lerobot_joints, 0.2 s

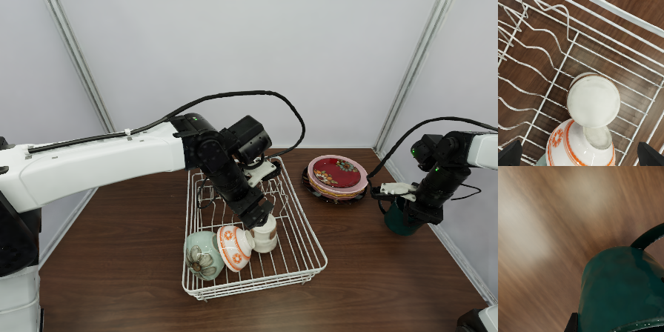R joints -3 90 66 -64 -2 -61, 276 -413 96, 3 2 -100, 85 -53 1, 6. L joints -58 115 109 -62 -1 -4, 258 3 172, 22 -32 -92, -81 -59 1, 93. Camera -87 5 582, 77 0 -63, 0 -100 0
{"right_j1.pos": -3.3, "right_j2.pos": 90.5, "right_j3.pos": 65.9, "right_j4.pos": -63.9, "right_j5.pos": -1.7, "right_j6.pos": -61.5, "right_grip.pos": 6, "left_j1.pos": -57.6, "left_j2.pos": 114.9, "left_j3.pos": 109.1, "left_j4.pos": -61.7, "left_j5.pos": -1.0, "left_j6.pos": -3.7, "left_grip.pos": 99}

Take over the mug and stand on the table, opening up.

{"right_j1.pos": -4.1, "right_j2.pos": 91.4, "right_j3.pos": 62.9, "right_j4.pos": -61.3, "right_j5.pos": 0.0, "right_j6.pos": -58.7, "right_grip.pos": 0, "left_j1.pos": -58.6, "left_j2.pos": 117.1, "left_j3.pos": 108.9, "left_j4.pos": -59.9, "left_j5.pos": 0.4, "left_j6.pos": 0.6, "left_grip.pos": 100}
